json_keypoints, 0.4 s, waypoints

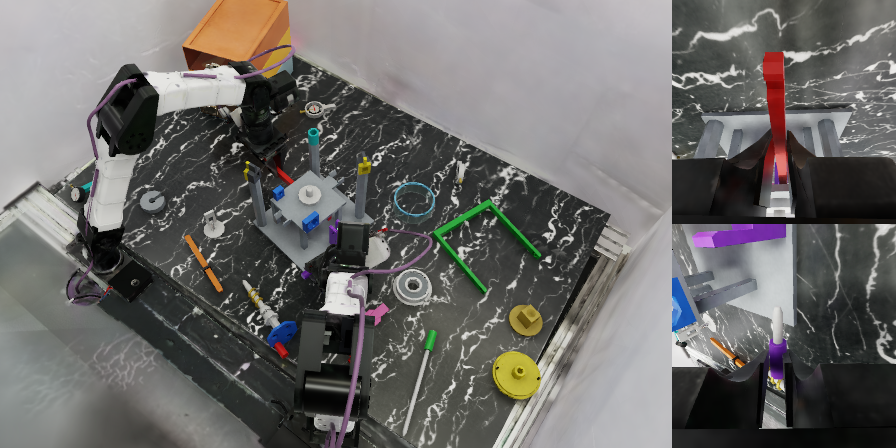R 239 -73 63, 34 53 -78, -20 -77 -61, 15. L 382 154 70, 3 -1 -100, 99 -16 4, 10. Camera -167 -423 1105, 42 31 -85, 60 -80 1
{"right": {"points": [198.8, -136.8, 156.8, 242.6, -60.2, 73.6, 235.7, -86.8, 52.7]}, "left": {"points": [378.3, 155.4, 190.3, 397.1, 151.8, 70.9, 367.6, 156.6, 69.9]}}

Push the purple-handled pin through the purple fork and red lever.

{"right": {"points": [226.8, -119.9, 153.3, 271.6, -37.7, 77.5, 269.3, -51.8, 63.5]}, "left": {"points": [374.7, 145.2, 188.3, 385.9, 143.3, 68.4, 366.2, 146.6, 68.2]}}
